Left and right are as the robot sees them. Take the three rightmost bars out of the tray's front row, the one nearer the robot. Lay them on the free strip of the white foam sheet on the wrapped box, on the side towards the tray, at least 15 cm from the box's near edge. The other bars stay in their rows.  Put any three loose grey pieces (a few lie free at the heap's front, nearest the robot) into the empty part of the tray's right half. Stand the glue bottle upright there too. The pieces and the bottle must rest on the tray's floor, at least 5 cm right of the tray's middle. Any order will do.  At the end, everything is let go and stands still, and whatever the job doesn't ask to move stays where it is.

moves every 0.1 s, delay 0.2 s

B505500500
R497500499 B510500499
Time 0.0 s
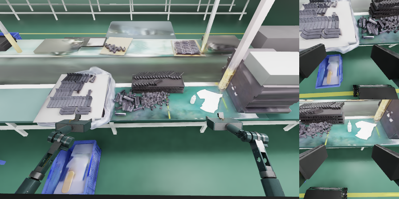C548 R600683378499565576600501500080e606642238 L398689376500568573600503497080e391642238 E500548

R497500499 B515499498
R498500499 B518499498
R498500499 B519499498
R498500499 B519499497
B519499497
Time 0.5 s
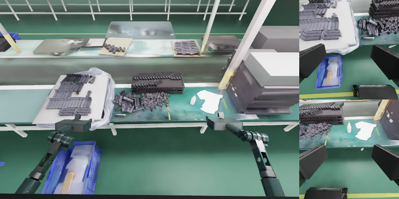C549 R598686376499565576600501500080e604645235 L396692374500568573600503497080e388644235 E500548

B519499497
B519498497
B519498498
B519498498
B519498497
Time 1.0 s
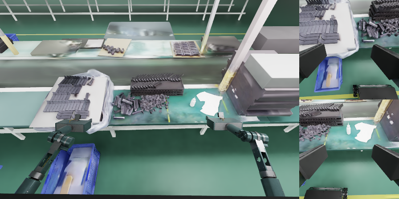C549 R601684377499565576600501500080e607643236 L399690376501568573600503497080e391643237 E500548

B520499497
B520499497
B520499497
B519499497
B519498498
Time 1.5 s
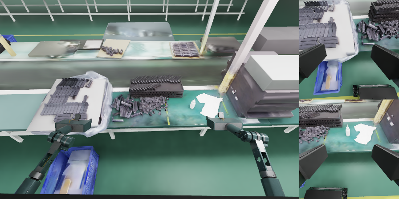C549 R606685373499565576600501500080e612643232 L404691372501568573600503496080e396643233 E500548

B519498498
B519498497
B519498497
B519499497
B519499497
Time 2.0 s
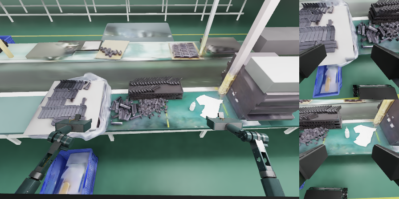C549 R604685377498565576600501501080e610644236 L402691374500568573600503497080e395644235 E500548

B519499497
B519498498
B519498498
B519498497
B519499497
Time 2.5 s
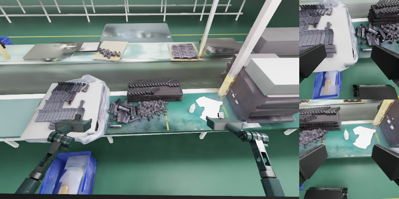C549 R602686376499565576600501500080e608645235 L400692374501568573600503497080e392645235 E500548

B520499497
B520499497
B520498497
B519498497
B519498498
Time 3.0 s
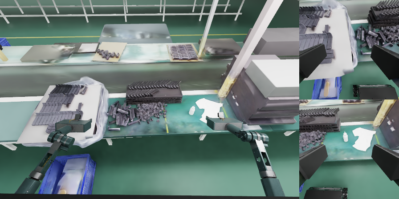C548 R602681376499565576600501499080e606640235 L399687376501568573600503496080e390640238 E500548

B519499498
B519499498
B519499497
B519498497
B519498497
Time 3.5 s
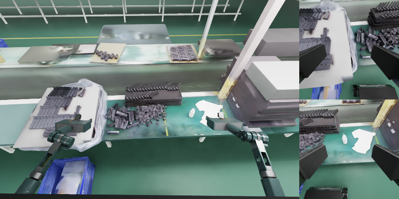C549 R603685376499565576600501500080e608644235 L401691375501568573600503497080e393644236 E500548

B519498497
B519499497
B519499497
B519499498
B520498498
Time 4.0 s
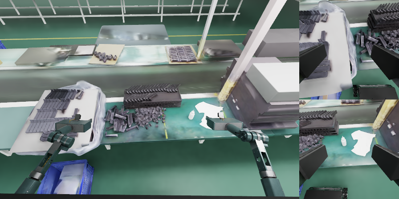C549 R603684376498565576600501501080e610643236 L401690373500568573600503497080e394643234 E500548

B520498497
B520498497
B519499497
B519499497
B519499497
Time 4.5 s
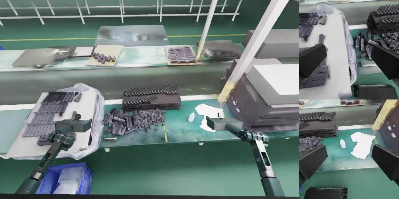C549 R603689375498565576600501501080e610648234 L401695371500568573600503498080e394648232 E500548

B519498498
B519498498
B519498498
B519499497
B519499497
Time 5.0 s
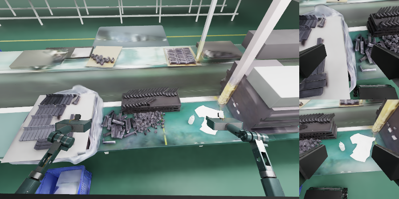C549 R599689376498565576600501501080e606648235 L397695372500568573600503498080e390648233 E500548

B519499497
B520498497
B520498497
B520498497
B519499498
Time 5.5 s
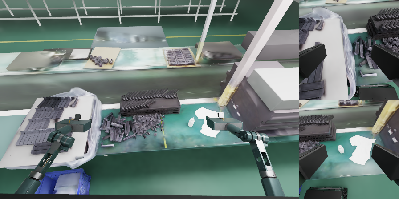C549 R604687376499565576600501500080e609646235 L402693375501568573600503496080e393646236 E500548

B519499498
B519499497
B519498497
B519498497
B519498497
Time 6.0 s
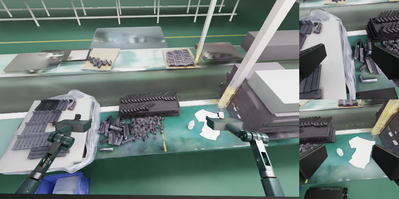C548 R601686377499565576600501501080e606644236 L398692375500568573600503497080e391644236 E500548

B519499498
B519499498
B519499497
B520499497
B520498497
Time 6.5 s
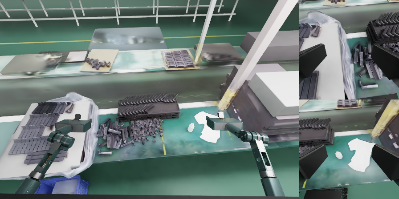C549 R603684377499565576600501501080e609643236 L401690374500568573600503497080e394643236 E500548

B520498497
B519498497
B519499497
B519499497
B519499498
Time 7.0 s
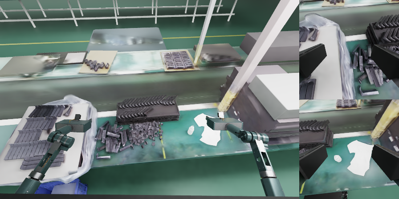C549 R601689373498565576600501501080e607648232 L399695371500568573600503497080e392648232 E500548

B519499498
B519498498
B519498497
B519498497
B519499497
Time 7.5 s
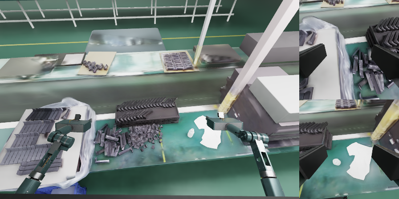C549 R598682378499565576600501500080e603641237 L396688376501568573600503497080e388641237 E500548

B520499497
B520499497
B520499497
B519498498
B519498498
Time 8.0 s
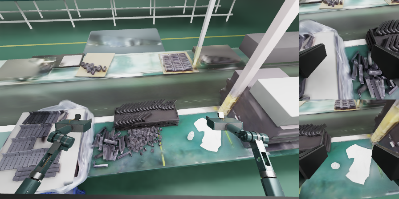C549 R603685377499565576600501500080e608643236 L400690376501568573600503497080e392643237 E500548

B519498497
B519499497
B519499497
B519499497
B519499497
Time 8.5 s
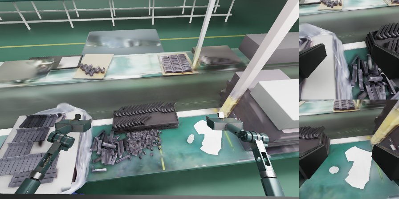C548 R603688375498565576600501501080e610647234 L401694372500568573600503497080e394647233 E500548

B519498498
B520498498
B520498497
B520499497
B519499497
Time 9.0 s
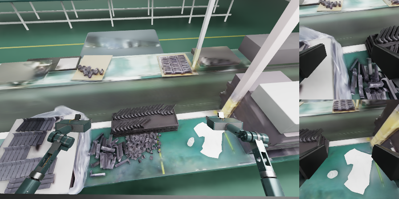C549 R602684378498565576600501501080e609643237 L400690374500568573600503498080e393643235 E500548

B519499497
B519499498
B519498497
B519498497
B519498497
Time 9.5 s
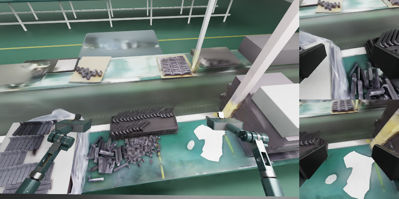C548 R602687376499565576600501500080e608645235 L400692375501568573600503497080e392645236 E500548

B519499497
B519499497
B520499498
B520499498
B520499497
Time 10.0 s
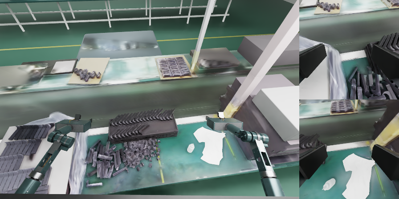C549 R601685375499565576600501500080e606644234 L398691373501568573600503497080e390644234 E500548

B519498497
B519498497
B519498497
B519499497
B519499497
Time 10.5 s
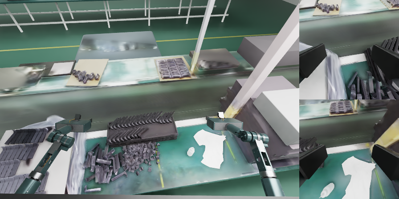C548 R602683377499565576600501500080e607641236 L400688376501568573600503496080e392641237 E500548

B519499498
B519499498
B519499498
B520499497
B520498497
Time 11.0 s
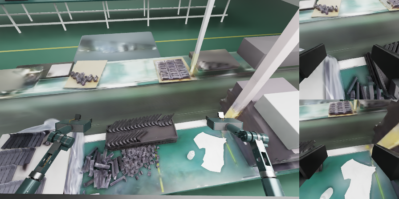C549 R604690378499565576600501501080e610649237 L402696375500568573600503497080e394649237 E500548

B520498497
B519498497
B519499497
B519499497
B519499498
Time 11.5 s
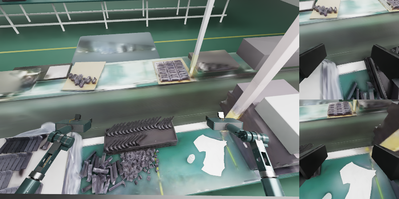C549 R602686375499565576600501500080e606644233 L400692374501568573600503496080e391644235 E500548

B519499498
B514499498
B510499499
B505499499
hold
